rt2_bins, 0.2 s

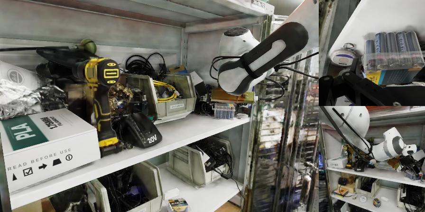R 780 -179 351, 42 -38 -82, 66 75 -1, 88. Camera 165 446 536, 87 -45 -20, -46 -89 2

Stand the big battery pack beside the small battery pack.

0 128 129 129 129 129 128 116
